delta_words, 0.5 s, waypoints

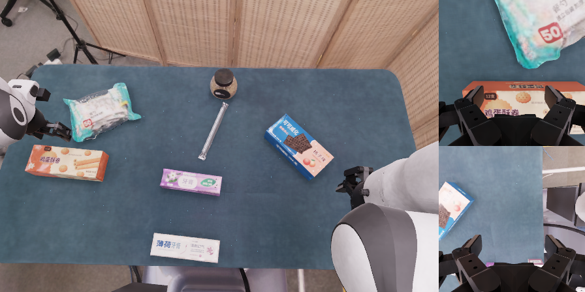R 251 541 60, -3 100 -2, -11 -3 -99, 85. L -502 742 308, 0 100 0, 100 0 -9, 80. Camera 842, 0 94 35, 100 0 0

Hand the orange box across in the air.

L down 53 away 7 tipaway 0 open 1
